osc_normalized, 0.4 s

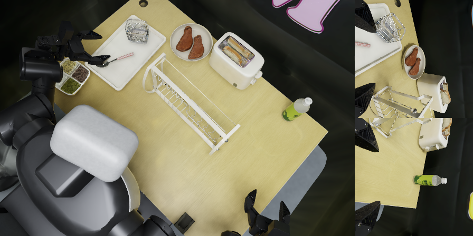R 370 -431 238, 79 27 -55, 33 -94 1, 91. L 371 418 234, 79 -30 -54, -37 -93 -2, 90. Camera 150 -194 1228, 19 19 -96, 69 -72 0

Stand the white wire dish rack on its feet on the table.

[-0.227, 0.574, -0.120, 0.097, -0.173, -0.070, -0.35, -0.219, -0.563, -0.152, -0.152, -0.215, 0.054, -0.13]
